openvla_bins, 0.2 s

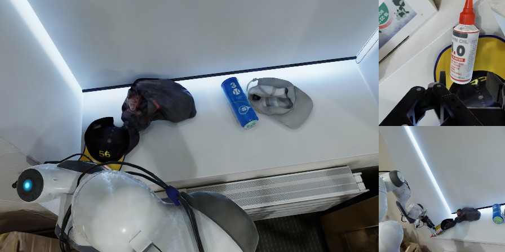R -320 169 911, 4 14 99, -85 -51 11, 56. Camera 985, -1 -45 -89

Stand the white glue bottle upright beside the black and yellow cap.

128 129 130 128 128 128 164
